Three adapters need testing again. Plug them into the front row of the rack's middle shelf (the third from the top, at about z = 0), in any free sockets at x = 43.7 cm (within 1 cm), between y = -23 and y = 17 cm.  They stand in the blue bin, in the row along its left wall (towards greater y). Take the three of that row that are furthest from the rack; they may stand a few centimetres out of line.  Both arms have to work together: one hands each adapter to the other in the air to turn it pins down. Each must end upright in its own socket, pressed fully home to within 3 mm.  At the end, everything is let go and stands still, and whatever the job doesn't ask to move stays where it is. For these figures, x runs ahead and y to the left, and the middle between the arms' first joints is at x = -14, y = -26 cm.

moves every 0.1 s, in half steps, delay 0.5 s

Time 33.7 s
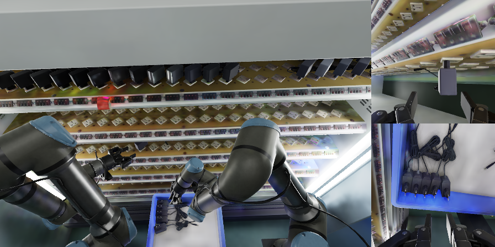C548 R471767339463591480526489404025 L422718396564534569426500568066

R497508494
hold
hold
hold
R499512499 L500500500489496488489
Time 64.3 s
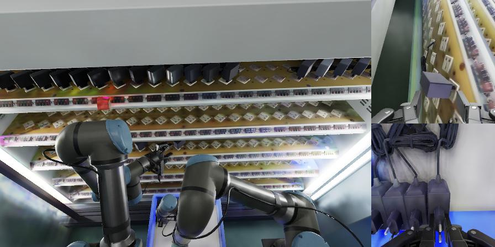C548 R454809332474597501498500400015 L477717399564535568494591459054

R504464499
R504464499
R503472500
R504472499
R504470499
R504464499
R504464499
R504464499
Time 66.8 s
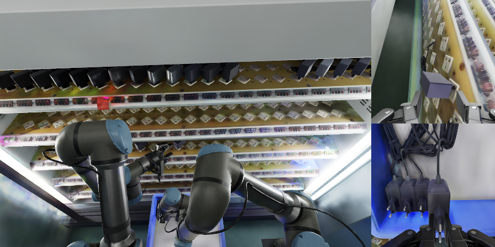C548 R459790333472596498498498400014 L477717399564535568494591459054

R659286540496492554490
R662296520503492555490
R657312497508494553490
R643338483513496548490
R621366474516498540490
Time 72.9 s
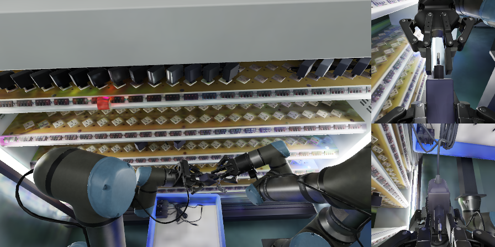C548 R527698348414549485517500401025 L524706347589544515516501401032

R503496500
hold
hold
hold
hold
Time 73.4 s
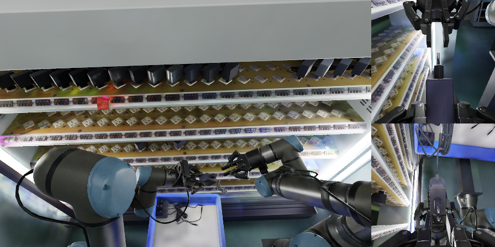C548 R538692349414549485517500401025 L524706347589544515516501401032

L500500500538518505490
L500500500577538512490
L501502499607552517490
L500502497607554520490
L500502497606552518490
L499500499606552518490
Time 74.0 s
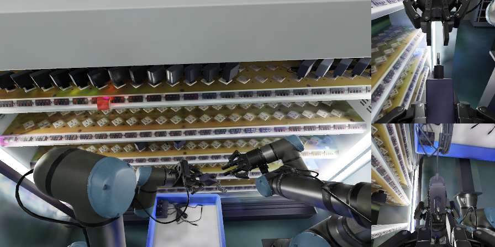C548 R538692350414549485517500401025 L524706347589544515515503401032

L500500500607552517490
L500502500606554518490
L500502500606554518490
L500500500606552518490
L499500501607552517490
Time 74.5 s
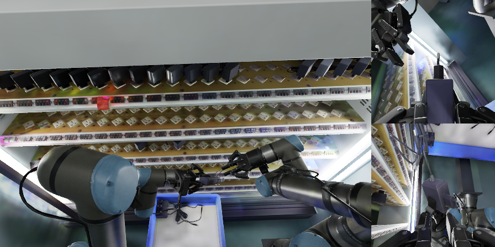C548 R538692350414549485517500401025 L524706347589544515475572435032

L499500501607552517490
L500502500606554518490
L500502500606552518490
L500500500607552517490
L500498500607552517490
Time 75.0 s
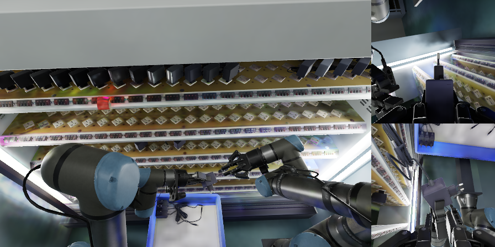C548 R538692350414549485517500401025 L524706347589544515454585524032

L500500500606554518490
L500502500606554518490
L499498501568534510490
L499498501530514505490
hold
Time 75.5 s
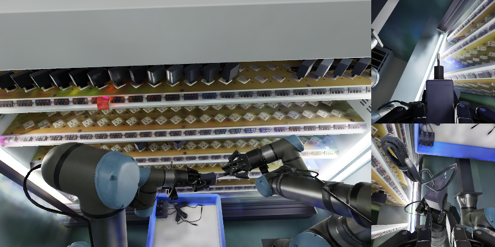C548 R538692350414549485517500401025 L524706347589544515471526592032

hold
hold
hold
L494500508499498499490
L475502529497494500490
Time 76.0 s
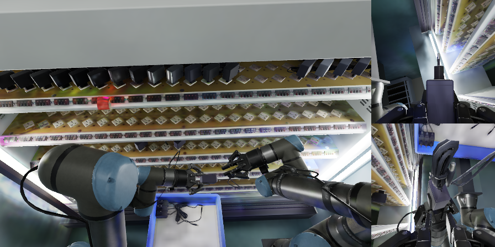C548 R538692350414549485517500401025 L524707347589544515498471596032

L443504559494486500490
L410506588493480501490
L378504607489474500490
L351504616487468498490
L326502618487462495490
L306500612487460493490
L291496602488458490490
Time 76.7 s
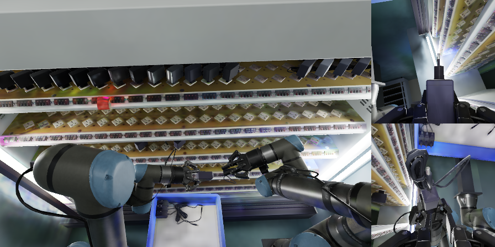C548 R538692350414549485517500401025 L517707353588544518493473596032

L281494586489456488490
L280492568490454487490
L282490549492454486490
L294488530495454483490
L311488516499458484490
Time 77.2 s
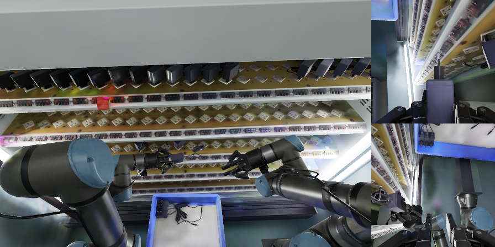C548 R538692350414549485517500401025 L481708379582544537467483593032

L336490504500462486490
L364490496500468489490
L400492493500476492490
L439494494500486494490
L473498498500494497490
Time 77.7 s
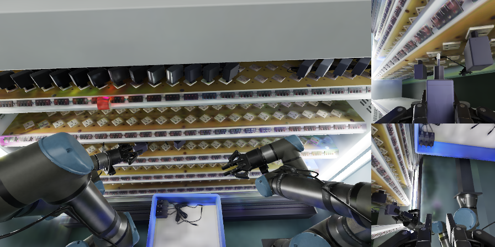C548 R538692350414549485517500401025 L432706392569539561435495576032

L492498500
hold
hold
hold
L488504511
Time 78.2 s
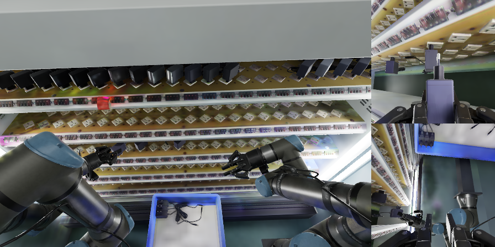C548 R538692350414549485517500401025 L408704391558534574421500562032

L463516543501504499490
L437536582504510499490
L426558606504514499490
L436570602503514497490
L458558572501510499490
L481530535
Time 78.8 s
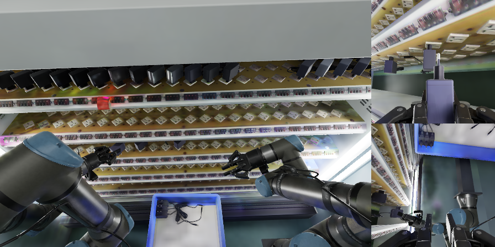C548 R538692350414549485517500401025 L406704392558534574421500561032

L497510508
hold
hold
hold
L500508500
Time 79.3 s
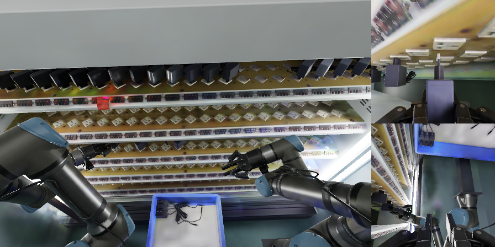C548 R538692350414549485517500401025 L393716411564531570426500568032

L500512500
L500514500
L500514500
L500514500
L500512500
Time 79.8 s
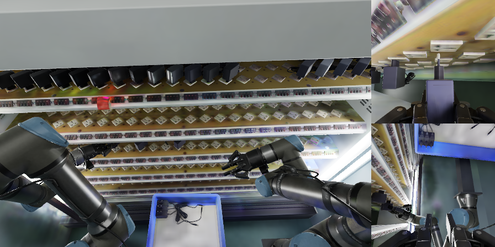C548 R538692350414549485517500401025 L392716412564531570427499568032

L500510500
L500510500
L500508500
L500508500
L500506500
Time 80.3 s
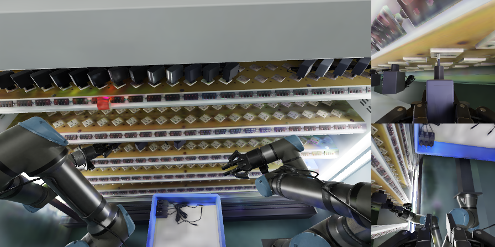C548 R538692350414549485517500401025 L392719412564531570427499568032

L500508500
L500506500
L500506500
L500506500
L500508500
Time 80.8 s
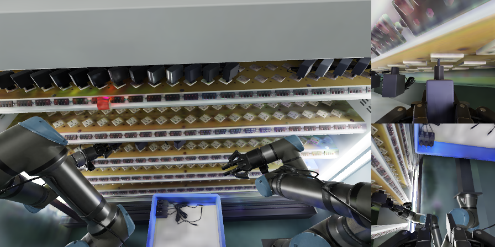C548 R538692350414549485517500401025 L392721412564531570427499568032

L500508500
L500508500
L500506500
L500506500
L500506500
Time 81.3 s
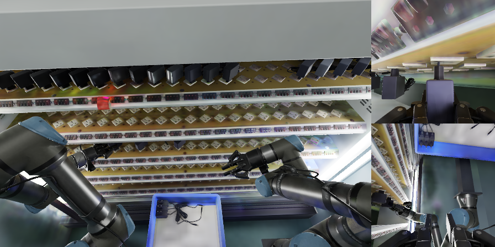C548 R538692350414549485517500401025 L392722412564531570427499568032

L500506500
L500506500
L500506500
L500504500
L500504500
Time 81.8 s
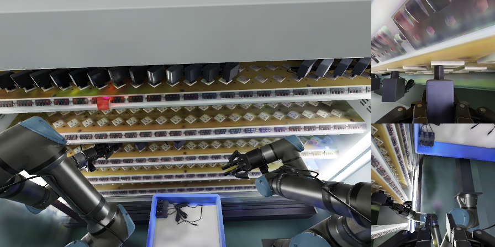C548 R538692350414549485517500401025 L393723412564531570427499568032

L499504499
L499506499
L499506499
L500504500
L500504500
L499504499
L499506499
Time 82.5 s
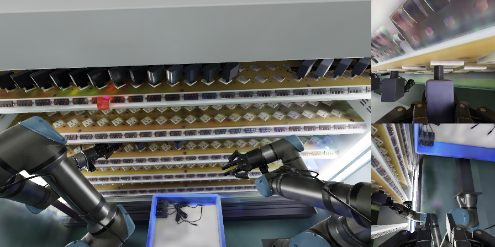C548 R538692350414549485517500401025 L393723412564531570427499568032

L499506499
L499504499
L499502499499498501534
L499502499499498501534
L501502499499500501534
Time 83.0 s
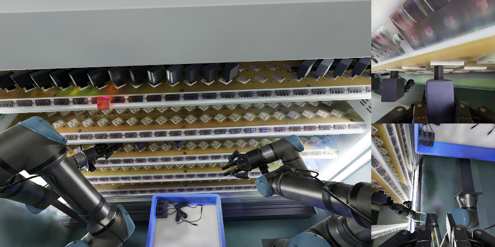C548 R538692350414549485517500401025 L393723412564531570427499568032

L501500499500500500525
L500500500500500500514
hold
hold
hold
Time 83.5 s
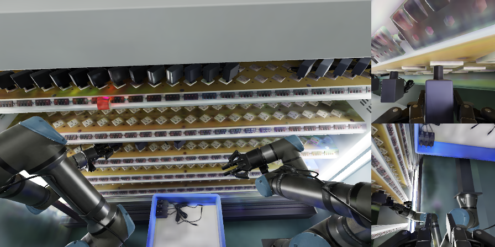C548 R538692350414549485517500401025 L392723412564532570426499567046

hold
L496500498
L488496490
L475494477499500501500
L466486464497500503500
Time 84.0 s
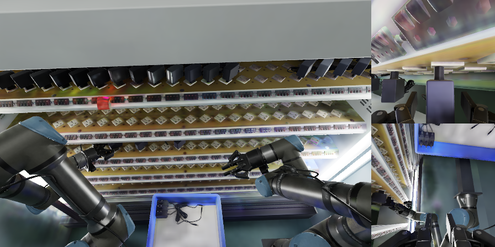C548 R538692350414549485517500401025 L393723412564532570426499567066

L466484452
L470480448497500503500
L477478444
L484478449
L491480456500502500500
L496486473
L499492487
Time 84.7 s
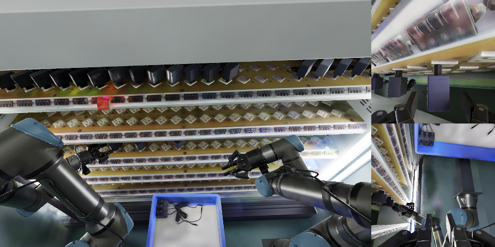C548 R538692350414549485517500401025 L387721405564533570426500568066

L499496496
hold
hold
hold
hold
